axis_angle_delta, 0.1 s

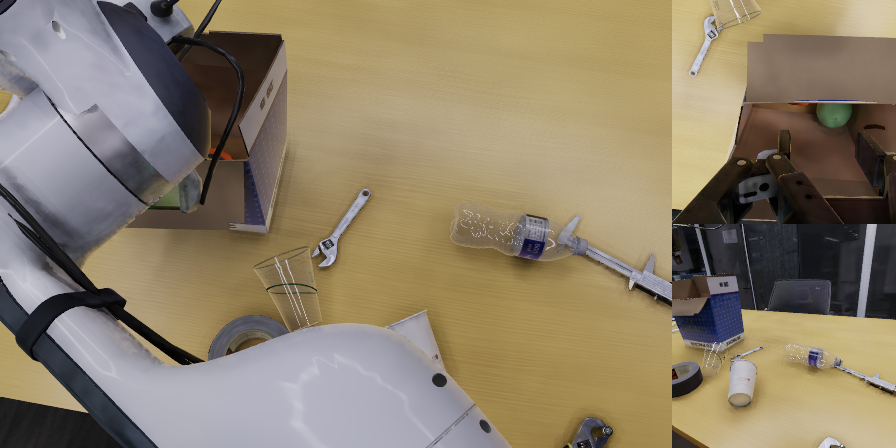R 488 471 368, 20 4 -98, -19 98 0, 53. Camera 219 216 989, 33 7 -94, 21 -98 0

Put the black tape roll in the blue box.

position: -4.8 -2.7 -1.3; rotation: -0.04 -0.76 -0.65 2.3; gripper: 5.2
